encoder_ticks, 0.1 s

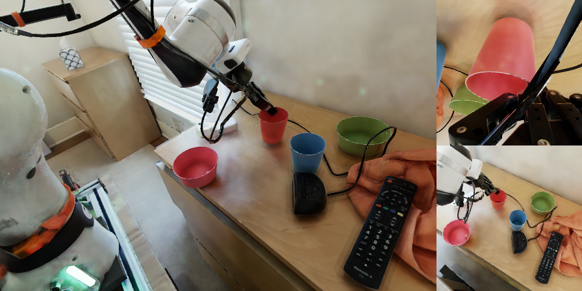R joints 43 19 -36 -136 -78 162 116, 553 28 83, 44 -40 -80, 55 83 -11, 5. Camera 136 -391 441, 38 70 -61, 79 -58 -18
2535,2269,1636,504,1158,3895,3363,5

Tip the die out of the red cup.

2529,2306,1631,534,1141,3906,3384,0
